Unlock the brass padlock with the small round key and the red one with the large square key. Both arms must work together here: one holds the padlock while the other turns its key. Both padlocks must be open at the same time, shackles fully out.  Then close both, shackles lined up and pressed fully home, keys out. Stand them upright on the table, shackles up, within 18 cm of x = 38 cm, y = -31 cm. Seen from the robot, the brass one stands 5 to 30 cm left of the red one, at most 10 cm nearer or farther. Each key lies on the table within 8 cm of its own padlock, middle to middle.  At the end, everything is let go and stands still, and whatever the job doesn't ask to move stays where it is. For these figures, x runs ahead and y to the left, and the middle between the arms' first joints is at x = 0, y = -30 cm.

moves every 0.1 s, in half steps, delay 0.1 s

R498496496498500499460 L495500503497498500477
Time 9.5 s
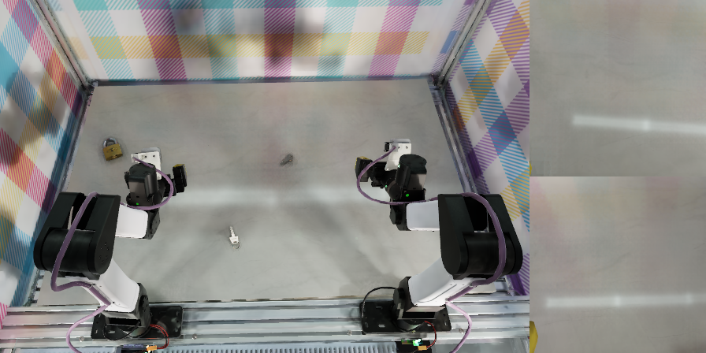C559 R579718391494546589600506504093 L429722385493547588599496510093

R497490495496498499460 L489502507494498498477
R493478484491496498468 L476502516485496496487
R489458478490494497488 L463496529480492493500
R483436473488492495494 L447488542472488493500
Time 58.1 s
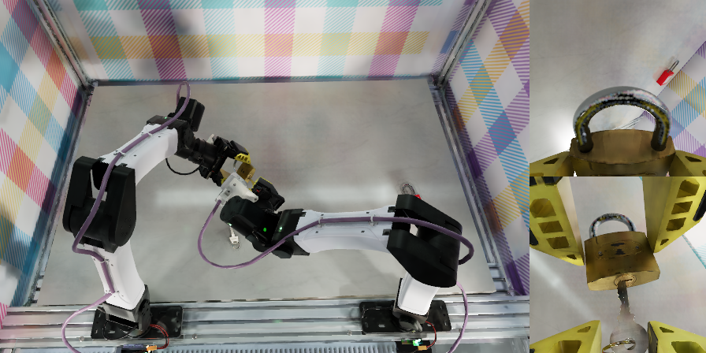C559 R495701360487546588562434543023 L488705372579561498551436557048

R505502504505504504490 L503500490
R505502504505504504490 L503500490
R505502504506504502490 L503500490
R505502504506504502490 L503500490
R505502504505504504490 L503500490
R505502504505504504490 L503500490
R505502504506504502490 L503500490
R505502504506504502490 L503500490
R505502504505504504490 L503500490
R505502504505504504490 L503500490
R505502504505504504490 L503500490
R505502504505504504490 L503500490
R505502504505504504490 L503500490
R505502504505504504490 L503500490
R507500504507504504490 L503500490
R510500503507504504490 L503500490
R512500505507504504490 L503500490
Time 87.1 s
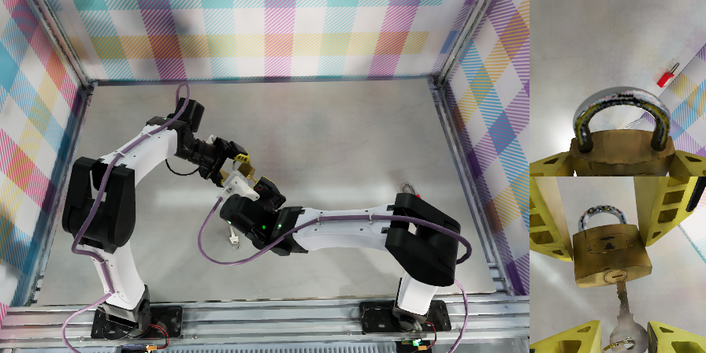C559 R496702361490546588563434541023 L488705372579562498551437558048

R492490494506498508490 L508496491
R491490492505498507490 L508496491
R495496493503496505490 L507498488
R497500495502496504490 L507498488
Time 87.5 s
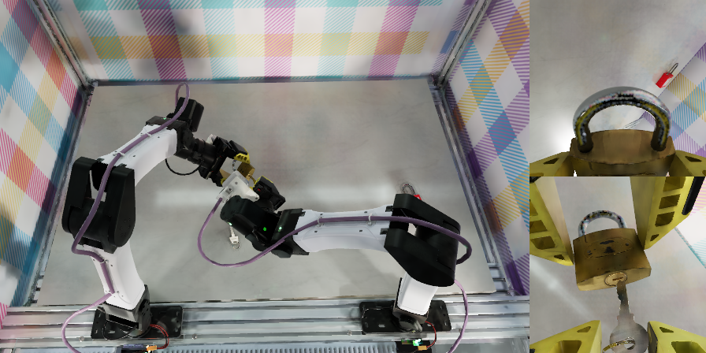C559 R496701362489544589564435540023 L488705372579562499551436558048

R498500496 L507498488
R501504496 L505500491
R499504494 L505500491
R499504492 L504502493
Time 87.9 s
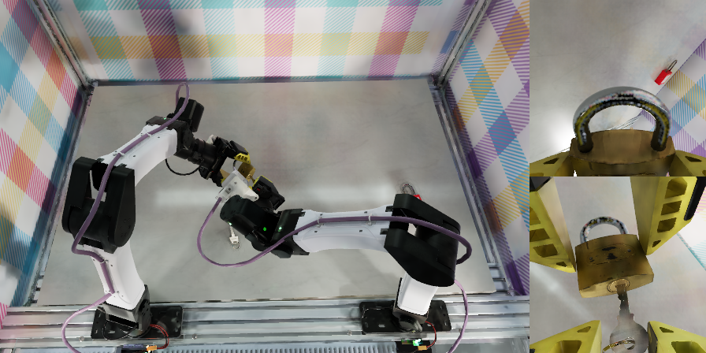C559 R495701362488543589565435540023 L488705372580560498550436558048

R499504492 L504502493
R499504492 L504502493
R499504492 L504502493
R499504492 L504502493
R499504492 L504502493
R501504493 L504502493
R501504493 L504502493
R501506493 L504502493
R499506492 L504502493
R499506492 L502502494
R499506492 L502502494
R502504491505496504490 L504502493
R505504494510494506490 L502504494
R508504494512494507490 L502502494
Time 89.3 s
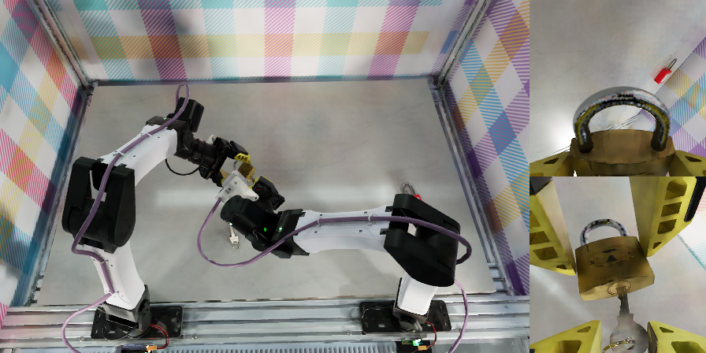C559 R495701362488542590566436539023 L488704372580560498550436558048

R509502495515494507490 L504502493
R508500496510494503490 L504500493
R504500501507496501490 L504500493
R502500501504496498490 L504500493
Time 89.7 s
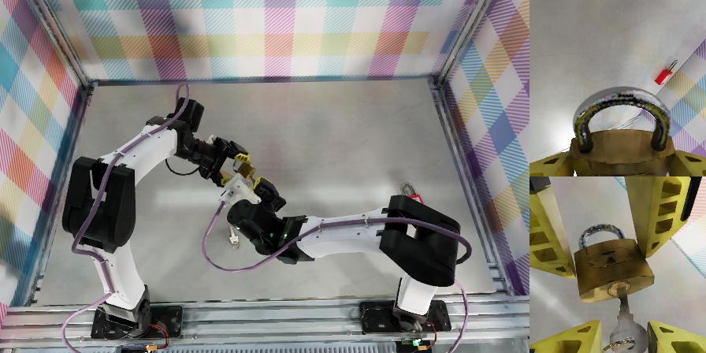C559 R495702362484536592567436537023 L488705372580561498550436558048

R501500506501494498490 L504500493
R499502507495492496490 L504502493
R496502507490488494490 L503502490
R496504505490488494490 L503504487
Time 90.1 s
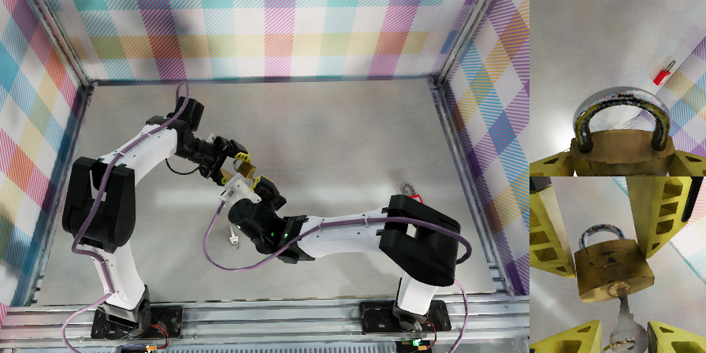C559 R495701363484536592567435537023 L488704372580560499550435558048

R496502502490488494490 L502504486
R497502500491490495490 L504502483494504501490
R497502497492490494490 L504502483494504501490
R497502497492492494490 L505502481493504499490
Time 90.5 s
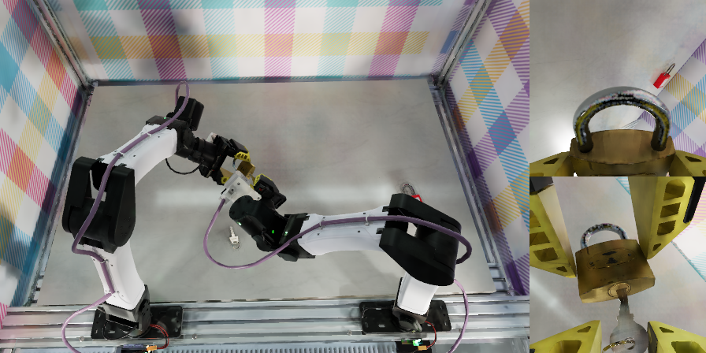C559 R495701364483537591566436538023 L488704373579561500550435557048

R498500496492492494490 L505502481493504499490
R498500496494492495490 L505502481493504499490
R498502496494492495490 L505502481493504499490
R498502496494492495490 L505502481493504499490
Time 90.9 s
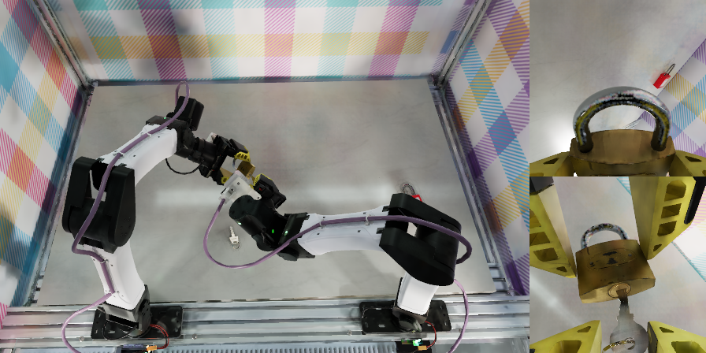C559 R495701364483537591566435539023 L488705373579561500550435557048

R498502496493492496490 L505502481493504499490
R498502496493492496490 L505502481493504499490
R498502496493492496490 L505502481493504499490
R498500496494492495490 L505502481493504499490
R500496497492496494490 L504504485496504502490
R500490500489498491490 L502506488497502503490
R500496497497500495490 L502504488
R500504497504500501490 L503504487
R506506499505492507490 L503504487
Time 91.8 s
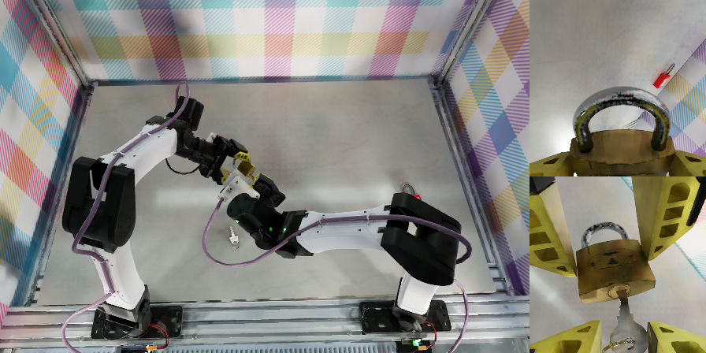C559 R495701364484539591564434540023 L488704373579561500550435557048

R512508502504484508490 L503504487
R513502503493484502490 L503504484496504502490
R517496504484486494490 L504502483494504501490
R516498503485490490490 L504502483494504501490
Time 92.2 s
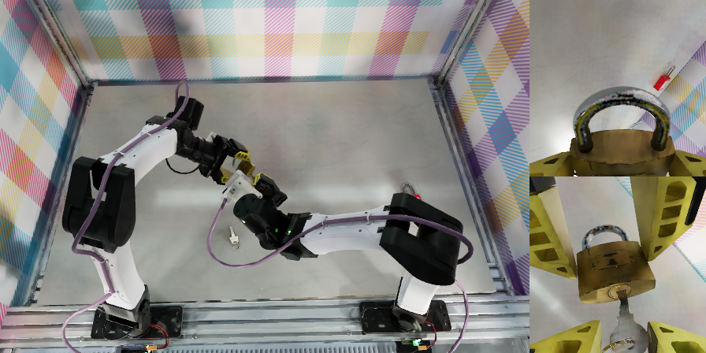C559 R495702365479538590565437541023 L488705374579561501550435557048

R516494500487500487490 L504504480493504499490
R514492502494512485490 L505502478493504499490
R513490500502512491490 L505502478493504499490
R510490501513512500490 L505502478493504499490
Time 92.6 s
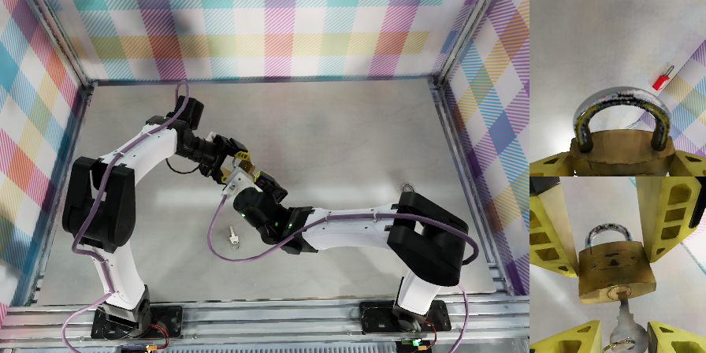C559 R495701365479543588563437545023 L488704374579561501550435557048

R508492499510502503490 L504504477492504501490
R506492499506496505490 L502504478492504501490
R505494497503496503490 L504504477492504501490
R507498495500500500490 L504504477492504501490
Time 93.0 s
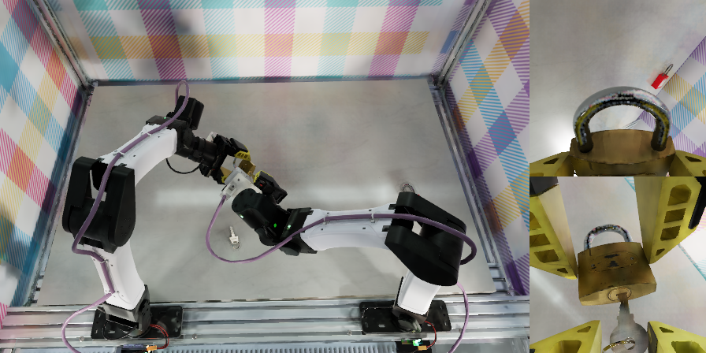C559 R495701365480541589563436543023 L488704374580561500550434557048

R507498495 L504504477492504501490
R507496495 L504504477492504501490
R507498495 L504504477492504501490
R507498495 L504504477492504501490
R507496495 L504504477492504501490
R507496495 L504504477492504501490
R507498495 L504504477492504501490
R507498495 L504504477492504501490
R507498495 L504504477492504501490
R507498495 L502504478492504501490
R507498495 L504504477492504501490
R507498495 L502504478492504501490
R507498495 L502504478492504501490
R505492497498504496490 L501506483495504503490
R505488497497506495490 L500508487496502505490
R504492495501508498490 L500508487496502505490
R504500493509508502490 L499508486496502505490
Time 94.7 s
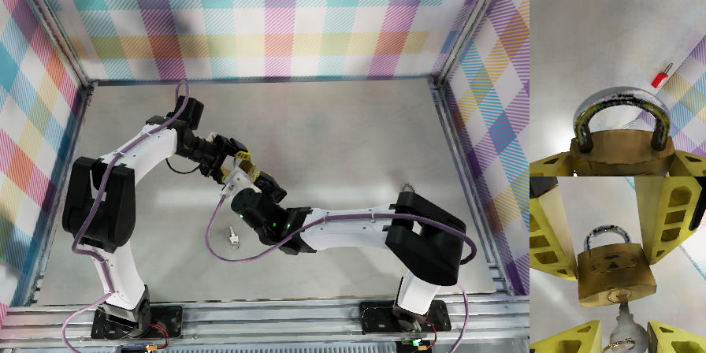C559 R495701365481542589563435544023 L488704374580560500549434557048

R510502498509500505490 L500508484496502505490
R519504503506492508490 L500508484496502505490
R520500504497490503490 L500508484496502505490
R523494504488490495490 L501508483495504503490
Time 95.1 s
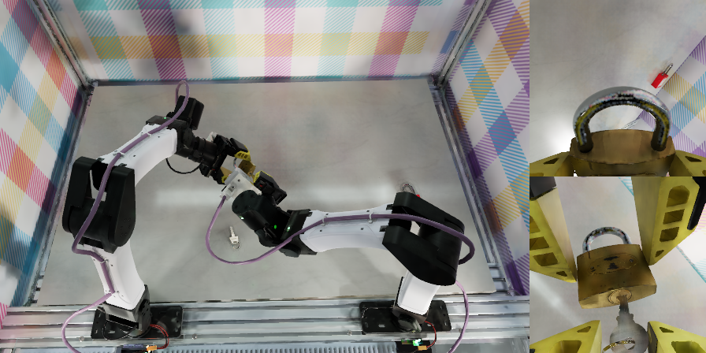C559 R495701365480539590564436542023 L488704374580561500550434557048

R522494502488494490490 L501506483495504503490
R520490501492504488490 L501506483495504503490
R519486503496514486490 L500506482495504503490
R519486503504516493490 L501506480493504502490
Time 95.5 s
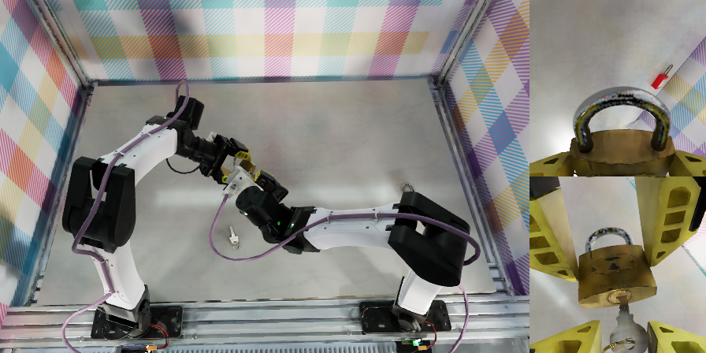C559 R495701366477542588562437546023 L488704374580561500550434557048

R514486502514514502490 L501506480493504502490
R513486500513506503490 L500506482495504503490
R510486501509498505490 L500508482495504503490
R508490499505500504490 L498508480495504503490
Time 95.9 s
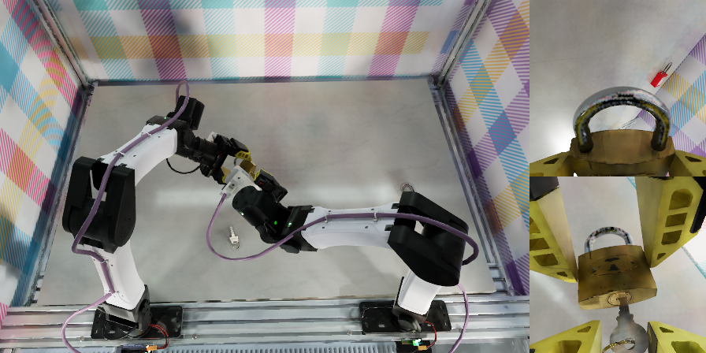C559 R495701365479542588562436545023 L489704374580560500549434557048

R510494498502502501490 L498508480493504502490
R511492499 L498506480493504502490
R510492498 L498506480493504502490
R510492498 L498506480493504502490
R510492498 L498506480493504502490
R510492498 L500506482493504502490
R510492498 L500506482493504502490
R510492498 L500506482493504502490
R510492498 L500506482493504502490
R510492498 L500506482495504503490
R510492498 L500506482495504503490
R510492498 L500506482493504502490
R510492498 L500506482495504503490
R510492498 L500506482495504503490
R508490496500506497490 L498508483495504503490
R504486495498508496490 L499510486496502505490
R505492494504510498490 L499508486496502505490
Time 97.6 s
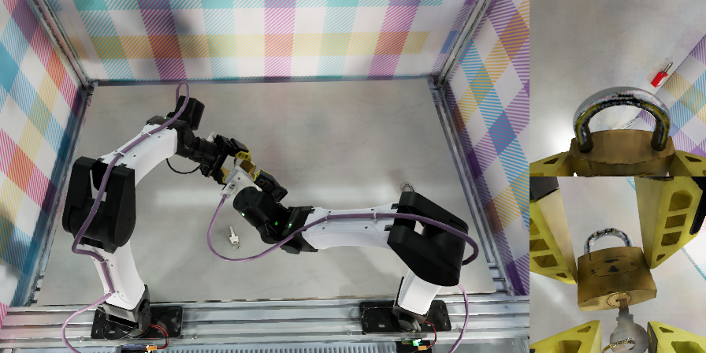C559 R495700365479542588562436545023 L489704373580560500549434557048

R505500494510510503490 L499508486496502505490
R516500500510502506490 L497508485496502505490
R520502504508494509490 L497508485496502505490
R522498505499492502490 L497508485495502503490
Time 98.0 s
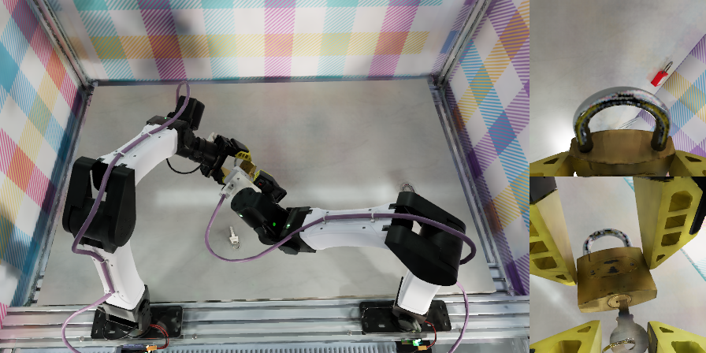C559 R495701365480540589563436543023 L489704373580560500549434557048

R523492504490492494490 L498506483495502503490
R523488504489502488490 L498506483493504502490
R520484504492512488490 L500506482493504502490
R520484504504516493490 L500506482493504502490
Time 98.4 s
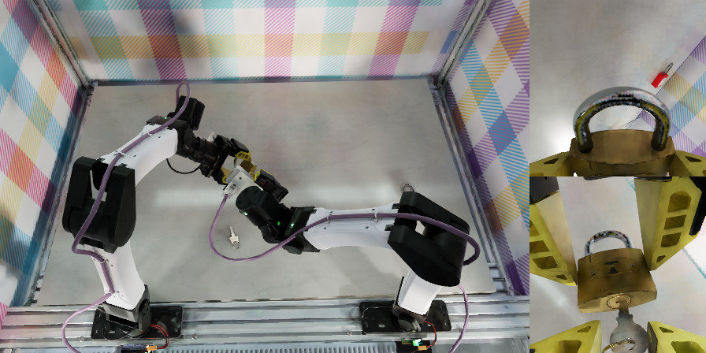C559 R495701366477542588562437546023 L489704373580560500549435557048

R516484503512514502490 L498506480493504502490
R514486502512506505490 L498508480493504502490
R512486502509498505490 L497508482495504503490
R511490499506500502490 L497508482493504505490
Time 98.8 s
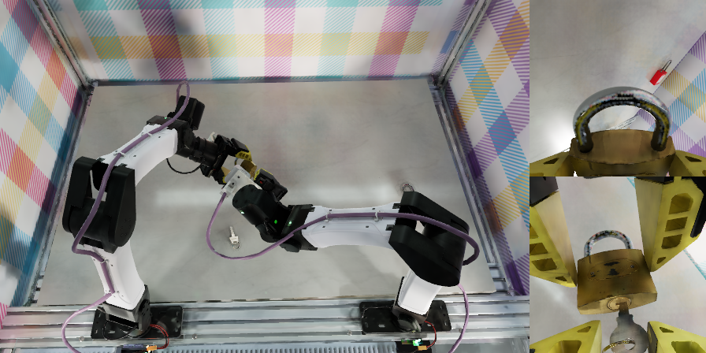C559 R495700366479542588562436545023 L489704373581559499549434557048

R513492497503504500490 L498508480492504504490
R514492499 L498508480492504504490
R513492497 L498508480492504504490
R511492499 L498508480493504502490
R513492497 L498508480495504503490
R511492499 L498508480495504503490
R511492499 L497508482495504503490
R511492499 L497508482495504503490
R511492499 L497508482495504503490
R513492500 L497508482495504503490
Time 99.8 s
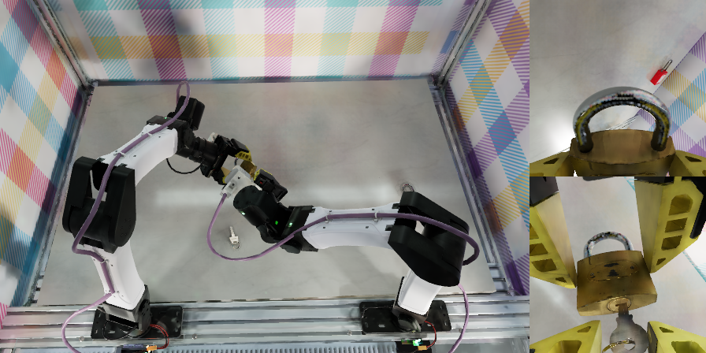C559 R495700366479542588562436545023 L489704373580559499549435557048

R513492500 L498508483495504503490
R513492500 L498508483495502503490
R513492500 L498508483495502503490
R513492500 L498508483495502503490
R507496498500506497490 L498508483495502503490
R503498497499508494490 L498508483495502503490
R497502495496510492490 L498508483495502503490
R494504495496512489490 L497508485495502503490
R497504497498510490490 L497508485495502503490
R496506502498506493490 L497508485495502503490
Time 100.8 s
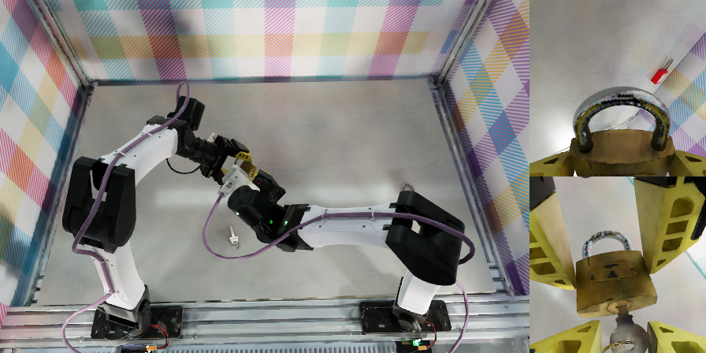C559 R494700366483543589562435543023 L489704373580559499549435558048

R495506506499502494490 L498508483495502503490
R491508508 L498508483495502503490
R487508510 L500506484495502503490
R486508507 L501506483495504503490
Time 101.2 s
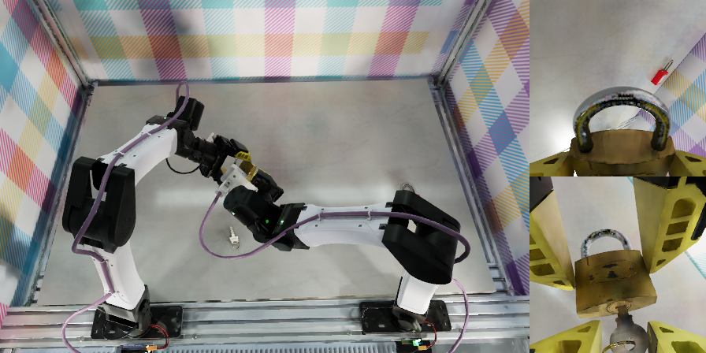C559 R494700366485543589562434542023 L488704373580560499549435558048

R489508504 L503506481493504502490
R492506504 L504504480494504501490
R492506504 L504504480494504501490
R492506504 L504504480494504501490
R492506504 L504504480494504501490
R492506504 L504504480494504501490
R492506504 L504504480494504501490
R490506502 L504504480494504501490
R490506502 L504504480494504501490
R490506502 L504504480494504501490
R490506502 L504504480494504501490
R490506502 L504504480494504501490
R493506502 L504504480494504501490
R492506501 L504504480494504501490
R493498505497500495490 L503506484496504502490
R494492508494504492490 L502508488499504504490
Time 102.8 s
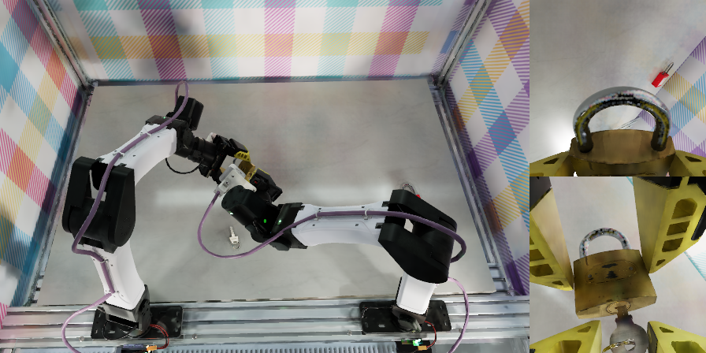C559 R493701366486543589562434542023 L488704373580560500549435558048

R495498506501506496490 L503508487
R495504503509506502490 L503508487
R501506506508494506490 L506506484497504503490
R506508508506486508490 L506506484497504503490
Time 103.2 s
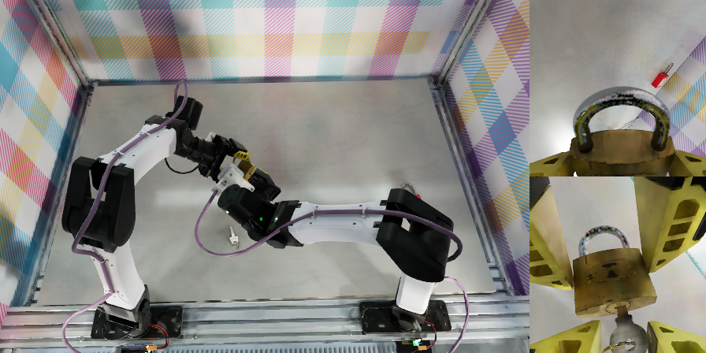C559 R493701367488544589562433541023 L488704373580560500549435558048

R509502510497486503490 L507506482496504502490
R514496512487488494490 L508504481494504501490
R514492509488500490490 L509502479493506499490
R512488507490510487490 L509502476493506499490
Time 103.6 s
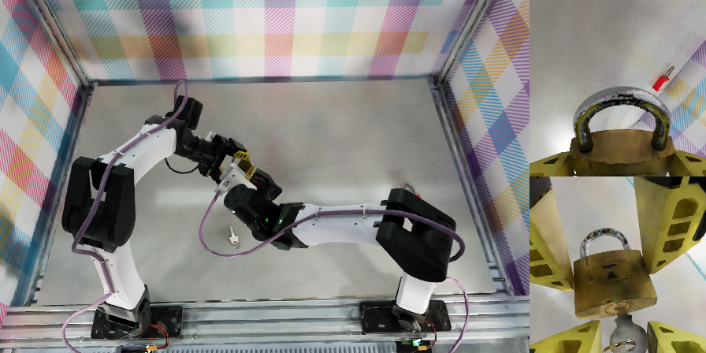C559 R493701367484543589562435543023 L487704374579561501550435557048

R512486507501512493490 L509502476493506499490
R509488508511508499490 L506504477492506501490
R505490507512500502490 L506506477492506501490
R502490504509494505490 L505506475492506501490
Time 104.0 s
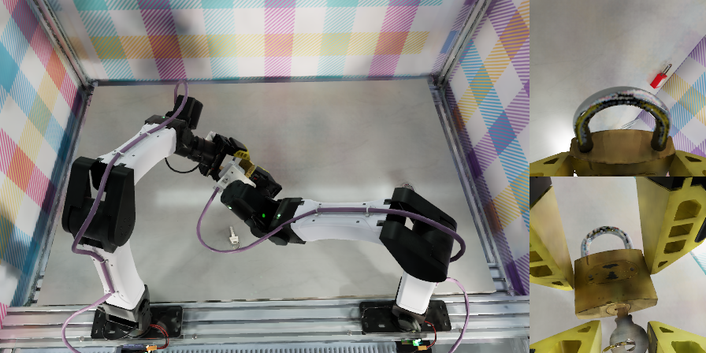C559 R493700367486546588561434544023 L488704374580560501549434557048

R500494503506496502490 L506508474492506501490
R502498501501500498490 L506508474492506501490
R503496503 L506506474492506501490
R502496501 L506508474492506501490
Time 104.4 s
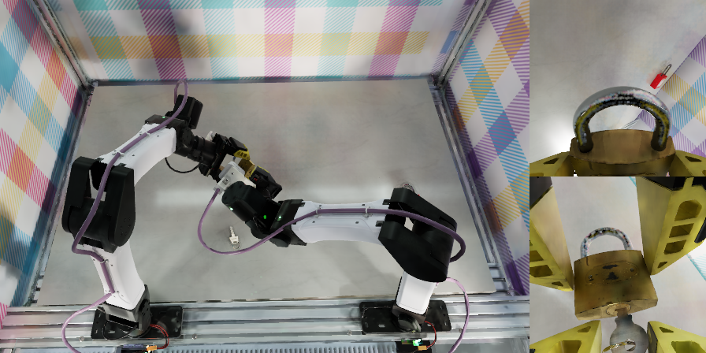C559 R493700368485544589561434543023 L488704374580560501549434557048

L506508474492506501490
L506508474492506501490
R502496501 L506508474492506501490
L506508474492506501490
R502496501 L506508474492506501490
R502496501 L506506474492506501490
R502496501 L506508474492506501490
L506508474492506501490
R502496501 L506506474492506501490
L506506474492506501490
R502496501 L506506474492506501490
R502496501500500500534 L506508474492506501490
R502496501500500500534 L506508474492506501490
R503498500501500498527 L505508478493504502490
R504506498 L504500485
R508508499 L502500488
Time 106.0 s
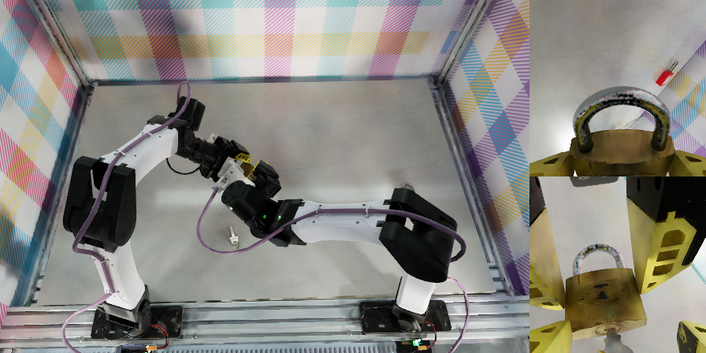C559 R492699368484543589562434543055 L488705372579561498551436557048

R510508501 L502500488
R510508501 L502500488
R510508501 L502500488
R510508501 L502500488
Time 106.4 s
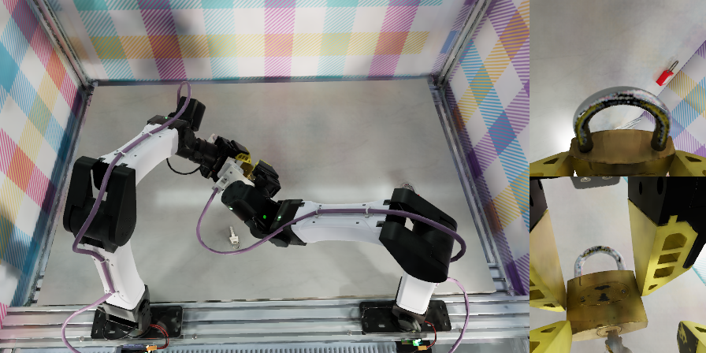C559 R492699368484543589562434543055 L489705372579561498551436557048

R510508501 L502500488
R510508501 L502500488
R511510496495498493500 L502500488
R512512495494494492500 L502500488
R513512490492490491500 L502500488
R522516487490488487500 L486504507
R523518485489486485500 L488502508
R525520482486484486500 L488502508
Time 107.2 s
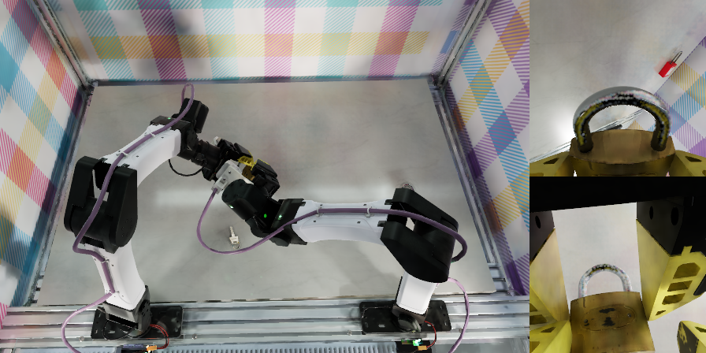C559 R491699368481544588559434546055 L490704369580560494552437557048

R528522479487484484500 L490502509
R530524476487484484500 L490500512504496501490
R532524477490488484500 L490498515506496502490
R534526478490494484500 L491498521510496503490
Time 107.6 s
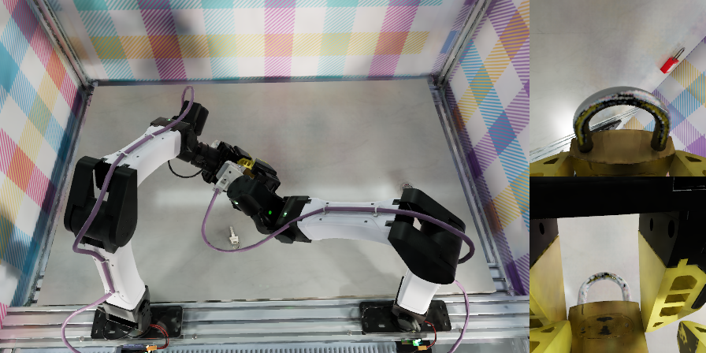C559 R490698367474547584555436553055 L490705368581559491551438560048

R534528481493496484500 L491500521512496505490
R537530481493498484500 L492500519512496505490
R537530481494500482500 L492500519509496505490
R537530481493500484500 L493500518509496505490
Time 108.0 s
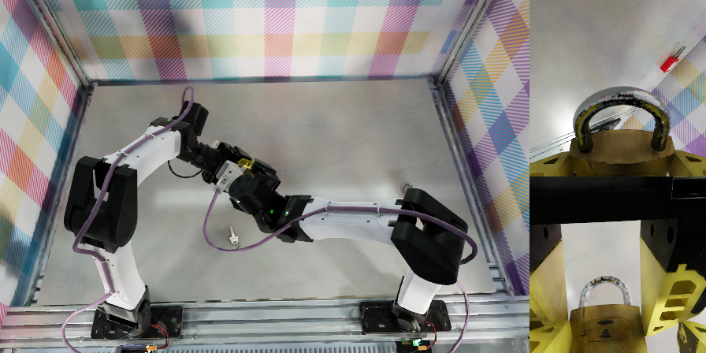C559 R490698367472548583554436555055 L490705367581559491551439560048

R531526484493500484500 L493498518509496505490
R526522488494500485500 L496498515509498502490
R522522489494500485500 L497496510507498501490
R516520493496500489500 L498494506
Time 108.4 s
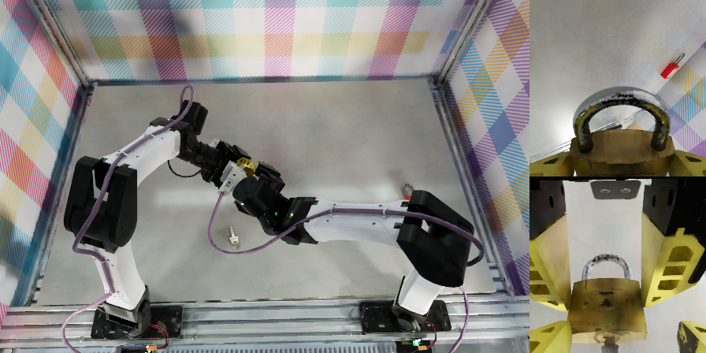C559 R493700365473550582552435556055 L489705369579560494552438559048

R508510496498502493500 L500494503
hold
hold
R499494504
